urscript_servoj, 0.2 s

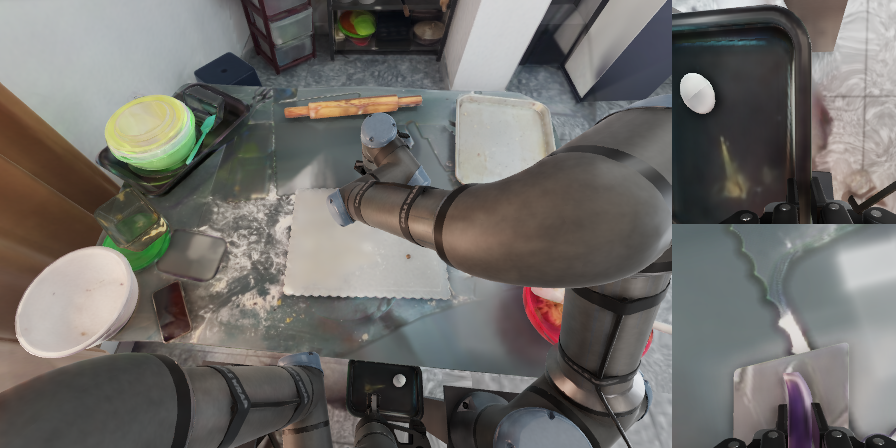R joints -52 -123 -104 -32 77 49, 636 -36 20, 30 -5 -95, -22 -98 -1, 19. L joints -164 -104 -152 -12 100 16, 0 -45 -46, 17 0 -98, -98 0 -17, 12. Camera 70 4 773, 47 9 -88, 9 -99 -5
servoj([-0.9133, -2.1389, -1.8067, -0.5519, 1.3458, 0.8475]) # right
rq_move(199) # right
servoj([-2.8680, -1.8155, -2.6459, -0.2042, 1.7437, 0.2717]) # left
rq_move(221) # left

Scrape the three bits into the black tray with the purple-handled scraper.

servoj([-0.8852, -2.0997, -1.8723, -0.5270, 1.3362, 0.8821]) # right
rq_move(255) # right
rq_move(255) # left
